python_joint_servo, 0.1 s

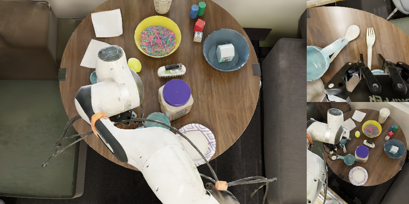R joints -11 8 39 -112 5 106 40, 451 267 64, -26 5 -97, 20 98 0, 40. Camera 147 117 1219, 30 1 -95, 4 -100 0
arm.servo_j([-0.187, 0.135, 0.676, -1.960, 0.080, 1.852, 0.692])
arm.gripper.move(0.040)

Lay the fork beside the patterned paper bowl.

arm.servo_j([-0.178, 0.143, 0.680, -1.957, 0.076, 1.871, 0.719])
